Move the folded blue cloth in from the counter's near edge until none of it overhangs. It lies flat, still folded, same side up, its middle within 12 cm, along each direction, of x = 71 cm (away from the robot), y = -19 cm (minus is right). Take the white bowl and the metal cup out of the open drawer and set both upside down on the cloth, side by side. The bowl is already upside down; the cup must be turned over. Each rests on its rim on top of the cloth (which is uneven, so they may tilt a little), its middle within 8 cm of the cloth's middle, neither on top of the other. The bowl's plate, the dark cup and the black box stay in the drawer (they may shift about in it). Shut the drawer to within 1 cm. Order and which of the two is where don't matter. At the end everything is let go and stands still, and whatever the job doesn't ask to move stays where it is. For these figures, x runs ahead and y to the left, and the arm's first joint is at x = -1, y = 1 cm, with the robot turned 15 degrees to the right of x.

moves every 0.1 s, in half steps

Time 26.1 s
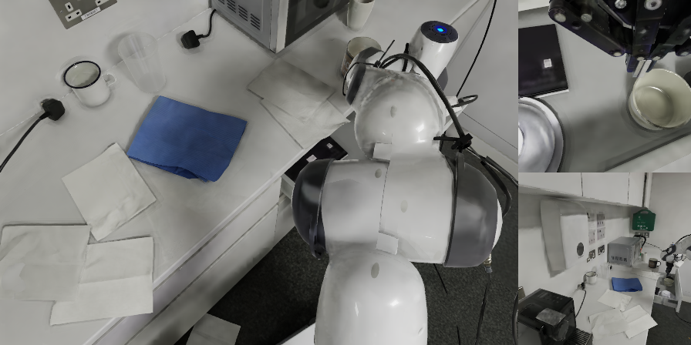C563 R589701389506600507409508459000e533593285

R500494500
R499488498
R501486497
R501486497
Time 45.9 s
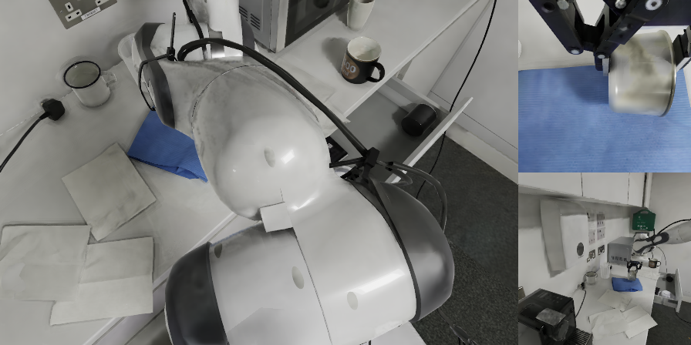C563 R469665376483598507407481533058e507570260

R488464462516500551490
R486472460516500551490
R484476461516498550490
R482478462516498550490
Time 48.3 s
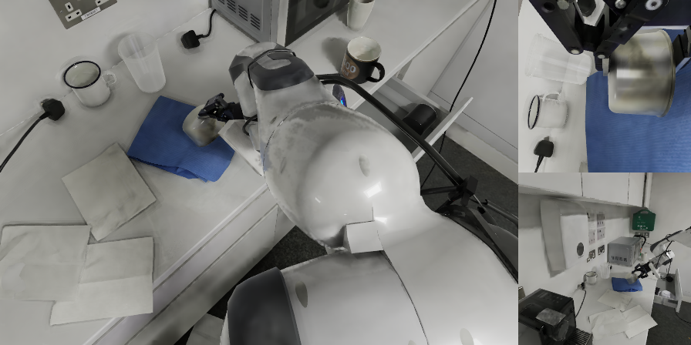C563 R466668367424558530446419521058e519563252

R474496503500492506490
R481496507499494504490
R490494508
R496494508
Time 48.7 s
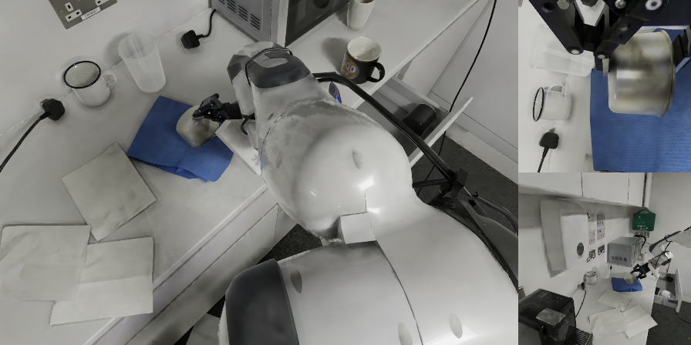C563 R463668367422556527447417520058e518564254

R502494506
R503492503
R504492501
R504492501
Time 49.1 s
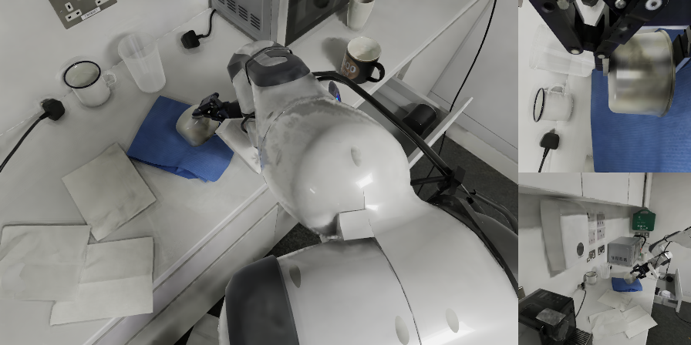C563 R463668368422556527447417520058e518564254

R504492499
R503494497
R501494497
R501496496
R501496496
R501496496
R501496496
R501496496
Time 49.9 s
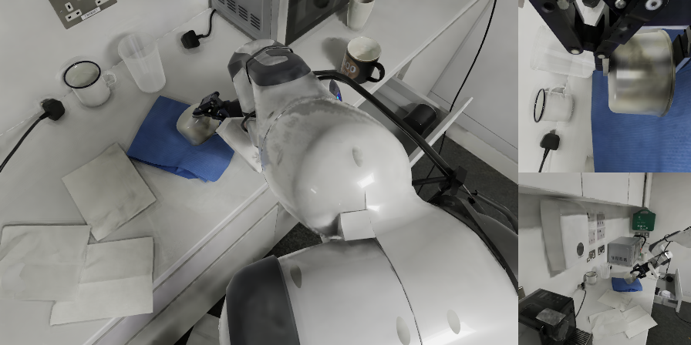C563 R463668368422556527447417519058e518564254

R501496496
R501498496
R501500496
R501502496
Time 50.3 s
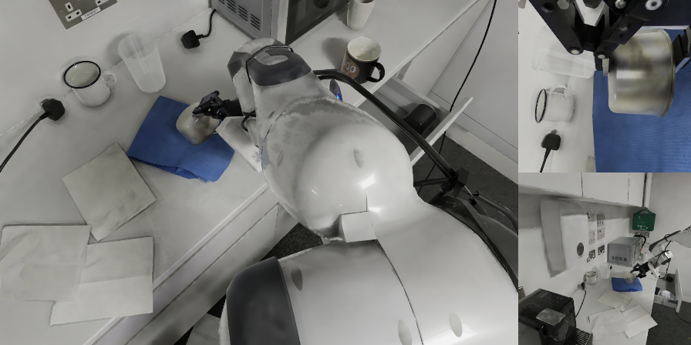C563 R463667368422556528447417519058e518564254

R501502496
R501502496
R501502496500500500514
R501502496500500500514
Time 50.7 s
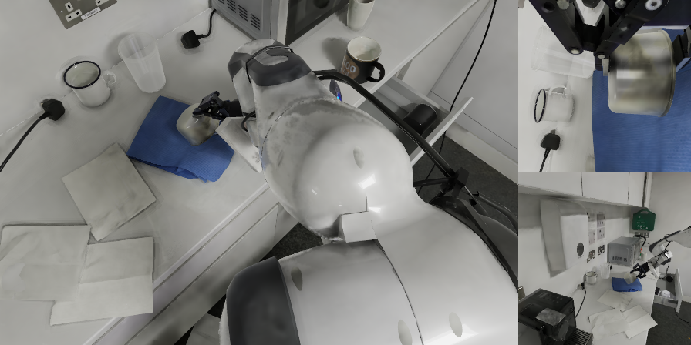C563 R463668368422556527447417519058e518564254

R501500497500500500514
R499500498500500500509
hold
hold
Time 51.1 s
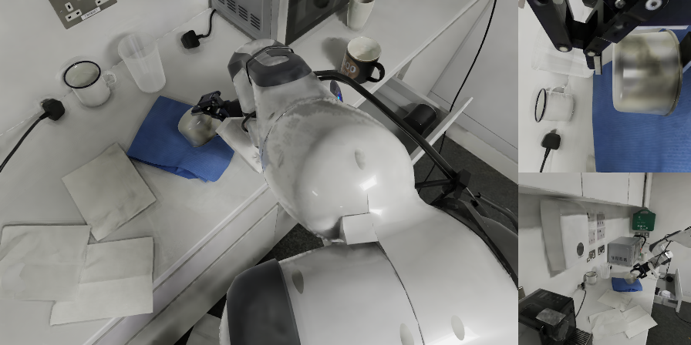C563 R463667368422556527447417519072e518564253

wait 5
R519504495
R536508489
R553510483
R564510477
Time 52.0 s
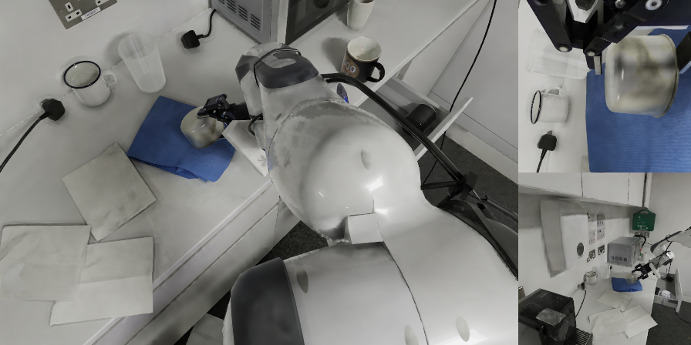C563 R467669366422557527447418521072e519563253

R570498475505494496505
R573484472505490492505
R575466471507482485513
R578454470510476480509
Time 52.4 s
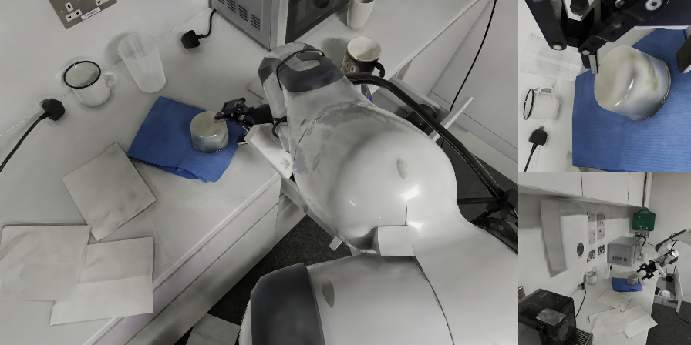C563 R478668363424560524442420516083e522562250

R584462474508472476508
R590476478508472474500
R594496483507472472500
R595510493507470472500
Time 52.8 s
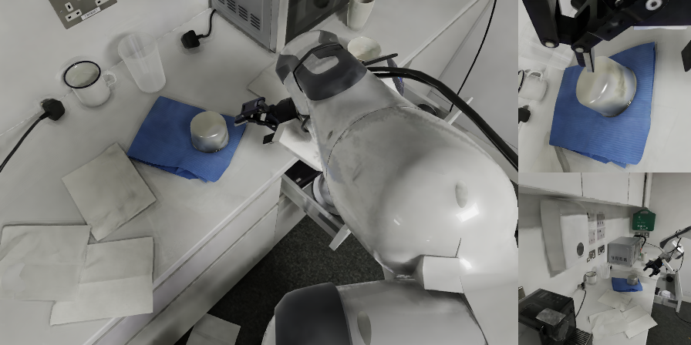C563 R492665358430570515430429505087e525560245

R594516500509468471500
R594520507509468471500
R595522510509466473500
R597524514509466473500
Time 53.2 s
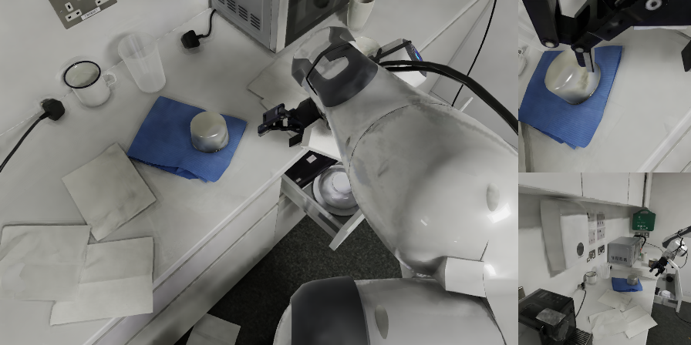C563 R505666355439579508421439493087e527559245

R597528516509466471500
R598530518509466471500
R598530518509464471500
R598530518509464471500
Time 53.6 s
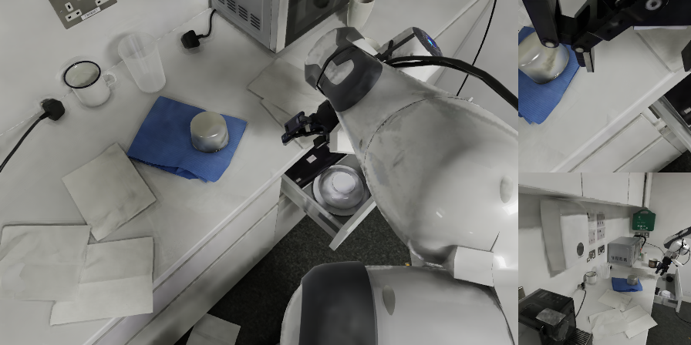C563 R521670354452588502414454476087e528560247

R600528517509464471500
R600528517509464471500
R600528519509464471500
R601528521509464471500
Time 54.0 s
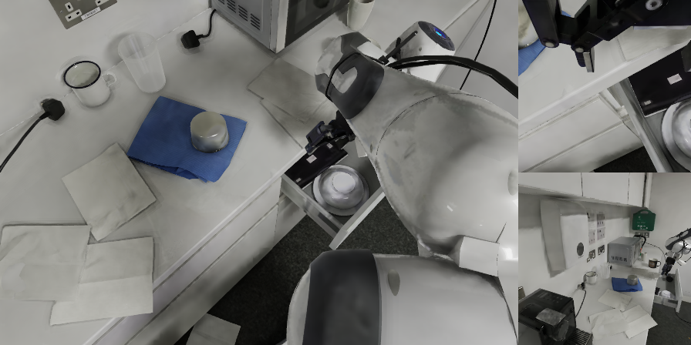C563 R536674352465594497414467461087e529561249

R600536524511464471500
R599542528511466471500
R587562530511466471500
R575576532511468473500
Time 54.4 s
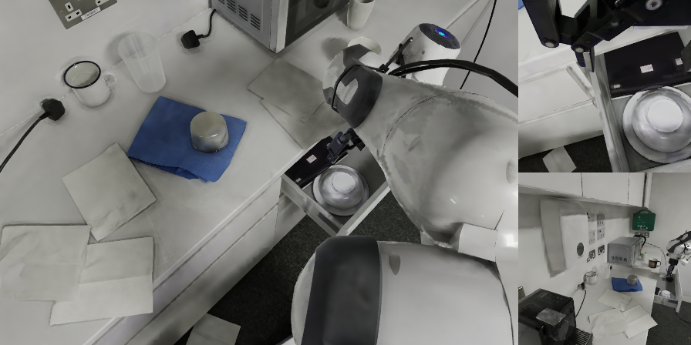C563 R549679352479598495417480447087e530562251

R566586529510470475500
R551598529509474478500
R541602526508476480500
R533604526508478482500
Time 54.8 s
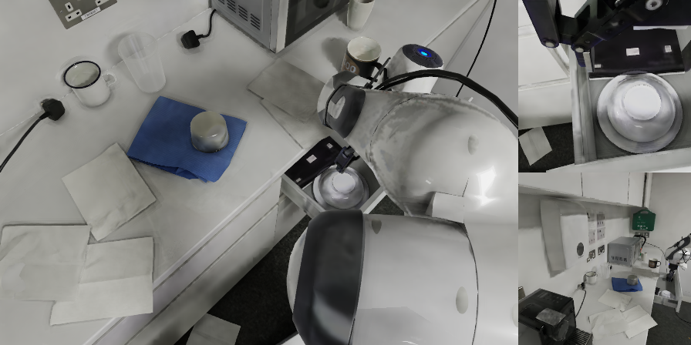C563 R556691353489599496422489438087e530566258

R527606527508480482500
R518602527507482485500
R514594527508484487500
R511578526507486489500
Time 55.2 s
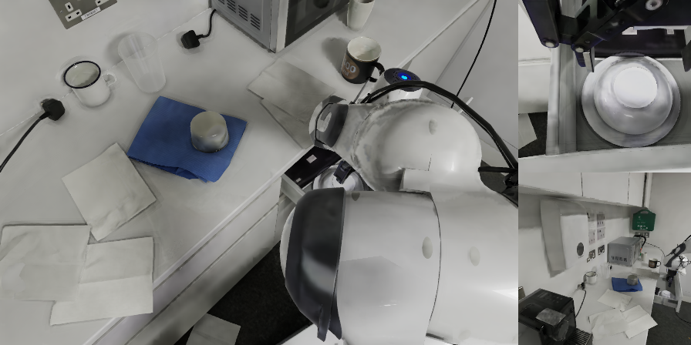C563 R559705354496600496426494434087e529570265

R509564524507488491500
R506554523507490495500
R504546522507492495500
R504540522506494498500
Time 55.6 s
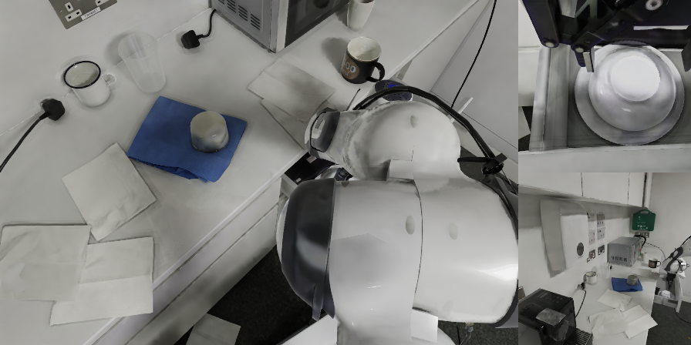C563 R559712354498600496427496432087e528573269

R504536522506494498500
R502534523506494500500
R502532525506494500500
R501528525506496500500
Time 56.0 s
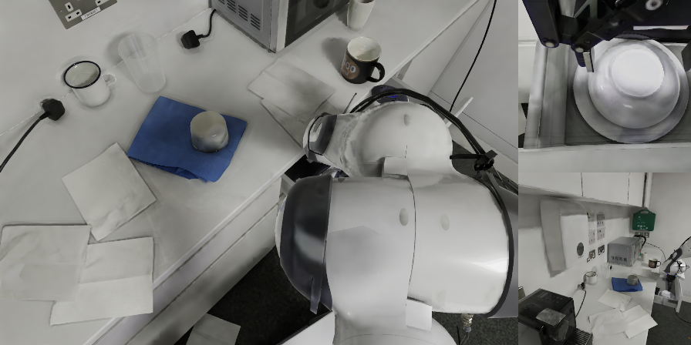C563 R559715353499600496428497431087e528575270

R501526525506496500500
R501526527507496502500
R501522527509498501500
R501520527509498501500
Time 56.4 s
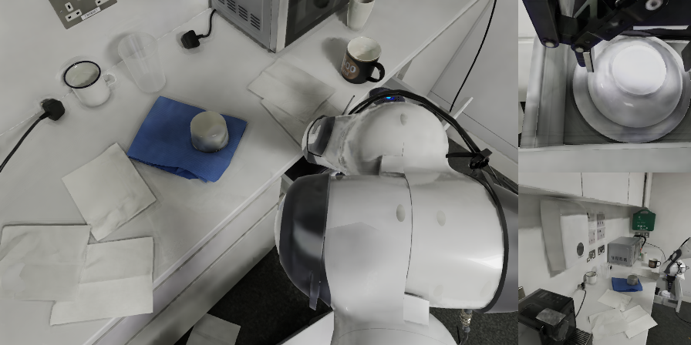C563 R559717353500600496428497431087e528576271

R501518527507498502500
R501516525507498502500
R501514525507498502500
R502512523505498502500
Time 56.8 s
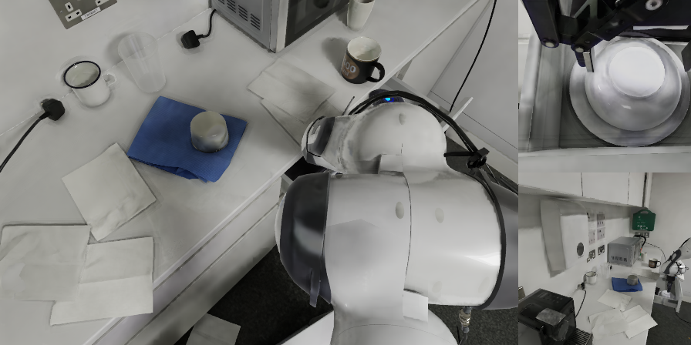C563 R559718355499600498428498430087e528576272

R502508518
R503504514
R501502508
hold
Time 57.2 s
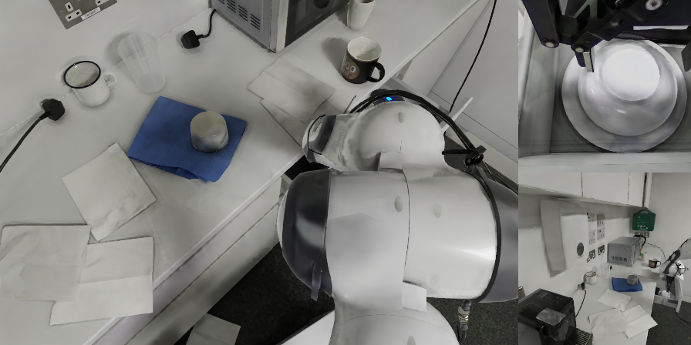C563 R560719357499600499429498430087e529578273

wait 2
R499498496
R499498496
R499498496
R499498496
R499498496
R499498496
R499498496
R499514496
R498530494
R498544494
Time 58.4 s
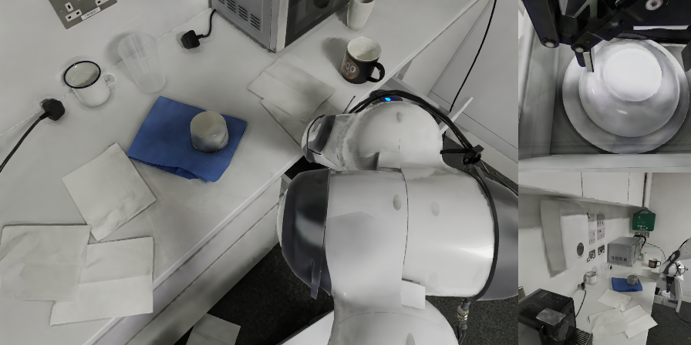C563 R559720357498600499428498430087e529579274

R501552496
R501542497
R504526501
R504512505502498499490
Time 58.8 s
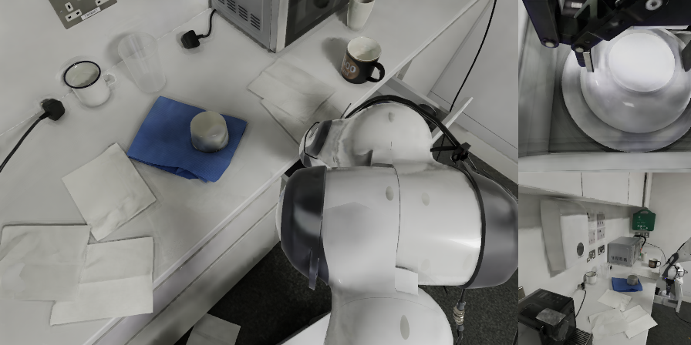C563 R559726355499600498429498430086e529581276

R505504507502498499490
R503502508502500499492
R502504506
R502504506
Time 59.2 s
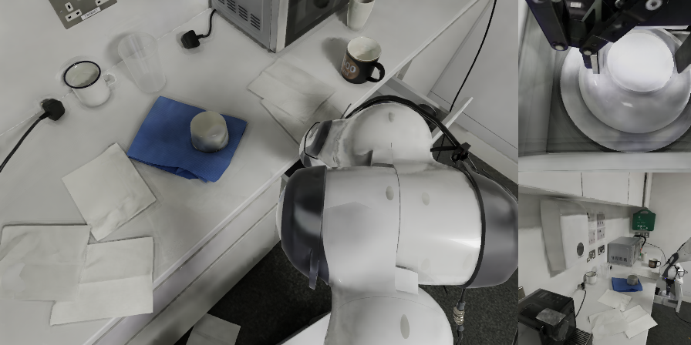C563 R559726356499600499429498430077e529581277

R501504504
R501504504
R501502502
hold
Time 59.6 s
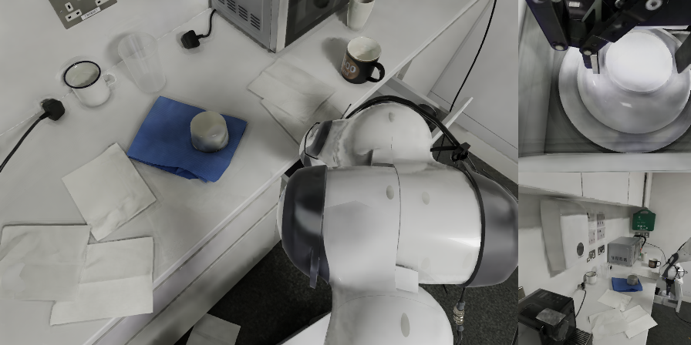C563 R559726356499600499429498430077e529581277

hold
R501500502500500500460
R500500500500500500460
R500500500500500500460
